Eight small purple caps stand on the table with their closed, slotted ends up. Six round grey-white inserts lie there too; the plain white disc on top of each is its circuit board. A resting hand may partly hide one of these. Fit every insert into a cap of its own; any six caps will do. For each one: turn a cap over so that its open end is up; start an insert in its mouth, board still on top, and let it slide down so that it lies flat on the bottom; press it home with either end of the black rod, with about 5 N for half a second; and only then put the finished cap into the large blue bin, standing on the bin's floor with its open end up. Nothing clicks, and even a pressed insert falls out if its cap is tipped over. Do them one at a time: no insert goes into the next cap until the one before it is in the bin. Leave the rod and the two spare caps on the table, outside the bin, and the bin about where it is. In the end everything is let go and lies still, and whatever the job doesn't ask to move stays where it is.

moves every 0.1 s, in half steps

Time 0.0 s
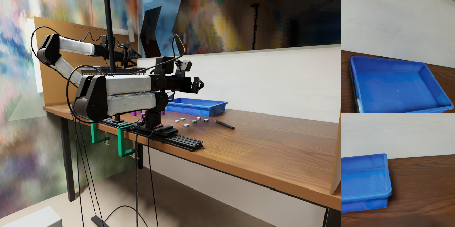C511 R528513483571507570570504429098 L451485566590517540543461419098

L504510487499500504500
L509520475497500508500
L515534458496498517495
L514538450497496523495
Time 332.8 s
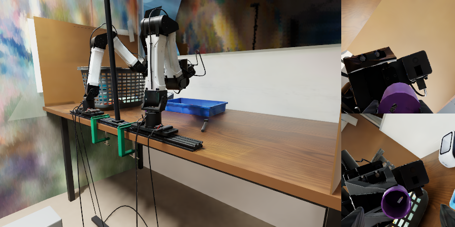C511 R505506534481492598554582517054 L498505537578512438544419539025

R498490498
R500492498
R500492498
R498494498
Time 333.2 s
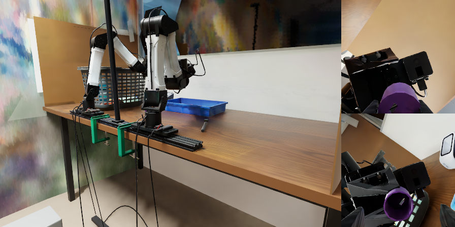C511 R505505534481491598554582518054 L498505537578512438544419539025

R498496498
hold
hold
hold
R493502509
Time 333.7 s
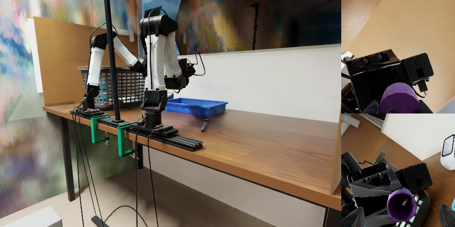C511 R504505534481491598554582518054 L498505537578512438544419539025

R488504518
R487504524
R493504525
R499506526
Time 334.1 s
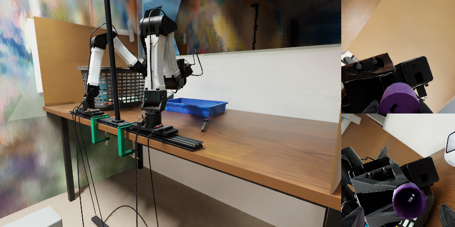C511 R501505536480491598553583519054 L498505537578512438544419539025

R501504528
R503502528
R503498526
R503498526
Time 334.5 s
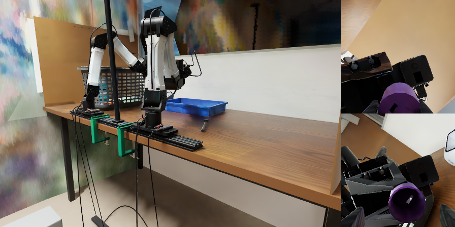C511 R499506538480491598553583518054 L498505537578512438544419539025

R501498526
R505500524
R506502519
R508500517
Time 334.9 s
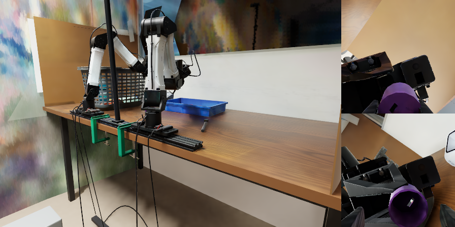C511 R499506539481491598553583518054 L498505537578512438544419539025

R506500517
R506498515
R506500515
R505500511
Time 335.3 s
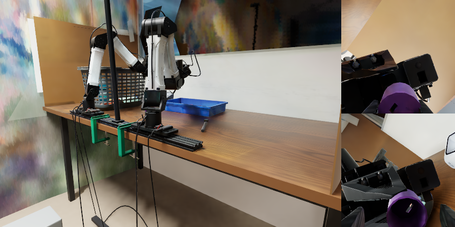C511 R499506541481491598554582518054 L498505537578512438544419539025

R503502508
R500500504
hold
R500500502500500500495
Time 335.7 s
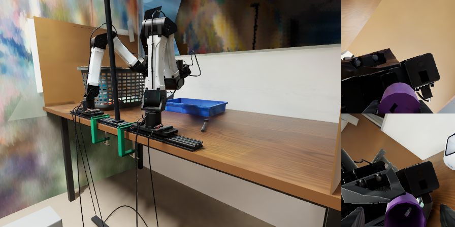C511 R500506541481491598554582518054 L498505537578512438544419539025

R500502502498500500495
R500502502498500500490
R498500500500500500490
R498498500502500500490
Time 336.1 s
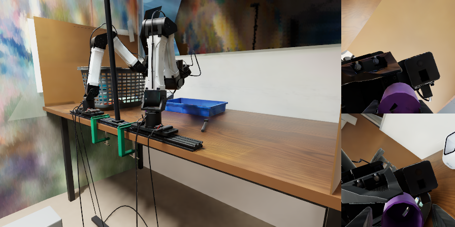C511 R500506542481492598554582517040 L498505537578512438544419539025

R500498500500500500490
R500498500500500500490
R500498500500500500490
R500498500500500500490
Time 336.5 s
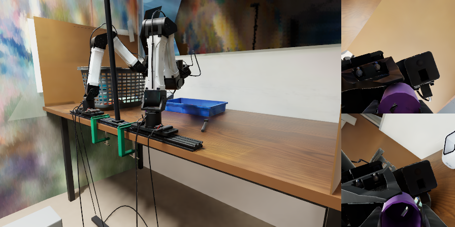C511 R500506542482492598554582517027 L497505537577512438544419539025

R500496498502500500490
R500496498502498500491
R500496498502498500495
R500496498502498500495
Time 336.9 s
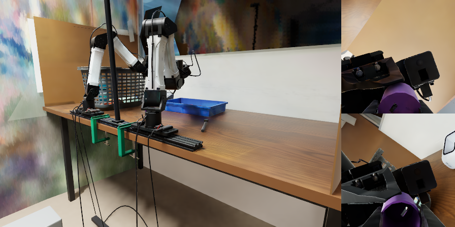C511 R500507542482492598554582517026 L497505537577512438544419539025

R500496500502500500495
R500496500502500500505
L500500500500500500519
L500500502500500500519
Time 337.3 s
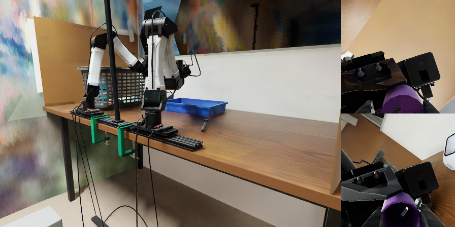C511 R500506542482491598555582518026 L497505537577512438544419539033

L500500502500500500511
hold
R510504483492500499500 L492502513504502500500
R518504468487502496500 L483506526510504499500
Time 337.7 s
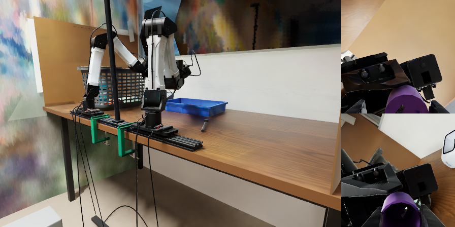C511 R500507541482494598554583515026 L496507538577515438548422541043

R517504443482502488500 L479506527528510495500
R513512424480502482500 L478504519544518484500
R499534415473500479500 L482506504559526474500
R490548417471498477500 L490512497569528469500
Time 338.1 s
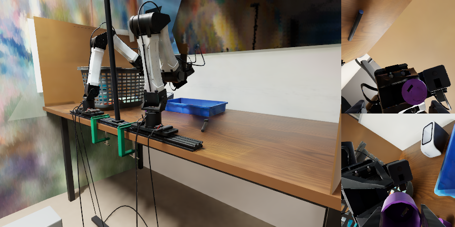C511 R504509531485510598557582501026 L491511541572527436556423530044

R482556422468498474500 L495522493571528471500
R480558424466498472500 L499530488571528475500
R479562428466500468500 L500534484568528479500
R483562432466500466500 L503534477566528484500
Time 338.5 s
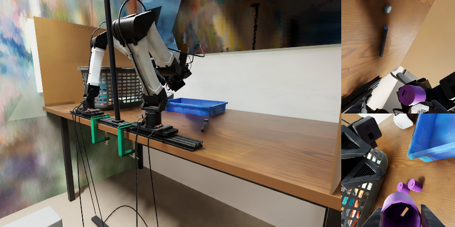C511 R500518518485532593564575484026 L488517540567542439553415500044

R486572437461504465500 L503534473565528486500
R491574441459506465500 L500532472563526488500
R491576445457506465500 L498528470561524490500
R493576444457506465500 L492528467560524495500
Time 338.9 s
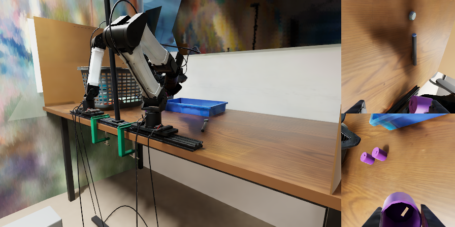C511 R496529508492555583573560467026 L488524537561557445549418469044

R496578448455506465500 L488528465560524495500
R500582450455508465500 L486530468560524497500
R504584453454510468500 L486532469560522497500
R508584455454512468500 L486530471560522497500
